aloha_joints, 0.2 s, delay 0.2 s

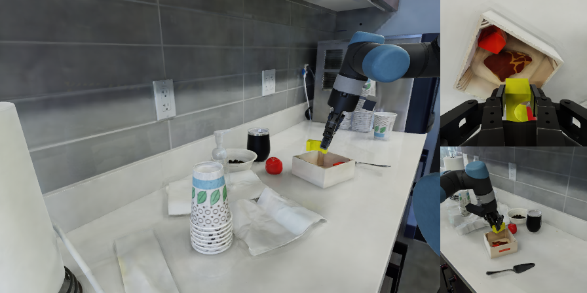R joints -223 -85 123 -135 -77 118, 478 -182 124, 24 9 -97, -35 94 0, 28. Camera 80 529 368, 75 -58 -31, -62 -78 -4
[-3.889, -1.483, 2.146, -2.357, -1.337, 2.057, 0.33]

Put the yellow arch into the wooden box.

[-3.889, -1.444, 2.174, -2.422, -1.337, 2.057, 0.00]
